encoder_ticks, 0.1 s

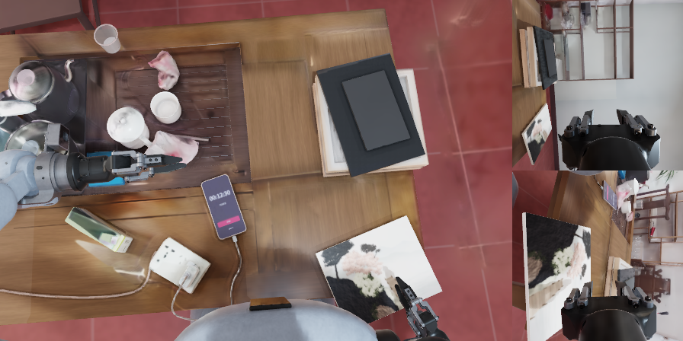R joints -162 76 61 128 -77 25 31, 103 -298 130, 84 30 -46, 43 16 89, 43. L joints 103 30 -32 -102 -132 41 74, 364 142 360, 0 -100 1, 0 1 100, 43. Camera 166 15 1139, 22 -2 -98, -8 -100 0
204,2913,2746,3503,1177,2332,2404,43,3221,2393,1686,889,550,2514,2886,43

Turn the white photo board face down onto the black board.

183,2935,2746,3453,1151,2344,2519,44,3221,2393,1686,889,550,2514,2886,44
